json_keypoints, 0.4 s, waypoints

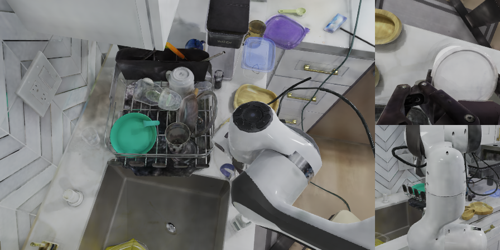R 444 1 79, -14 -11 -98, -79 61 5, 82. Camera 400 266 814, 34 -30 -89, -65 -76 1
{"arm": {"points": [460.7, 13.6, 196.7, 483.9, -30.3, 76.2, 403.7, 32.1, 81.0]}}

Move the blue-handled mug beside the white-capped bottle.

{"arm": {"points": [458.8, 11.9, 195.3, 470.6, -23.4, 77.1, 421.5, 13.2, 77.2]}}
